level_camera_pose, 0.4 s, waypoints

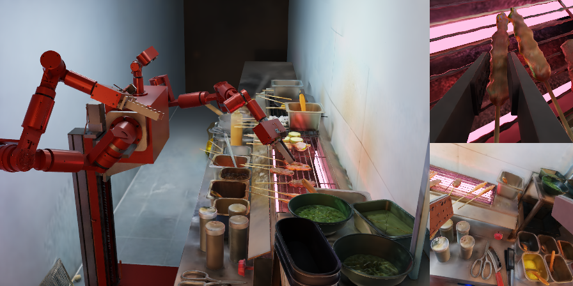R -164 373 1252, 92 38 -11, -1 -27 -96, 94. L 284 652 1605, 55 70 -45, -50 -15 -85, 15. Camera 904, 0 34 94, 100 0 0
R459593563592538489499473404094 L571663651555570455450485415015

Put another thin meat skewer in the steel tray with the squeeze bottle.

L570663651555570455450485415002
